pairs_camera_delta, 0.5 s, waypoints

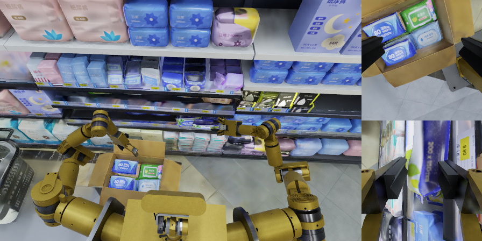R 198 30 1296, -45 -6 89, 4 -100 -4, 36. L -296 188 1248, 16 56 81, 87 30 -38, 91. Camera 1728, 0 -56 -83

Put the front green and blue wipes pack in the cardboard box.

R: position x=+0 y=+0 z=+0 grip=-36 | L: position x=+203 y=-15 z=+3 rotation rx=+10.4 ry=+18.2 rz=+21.7
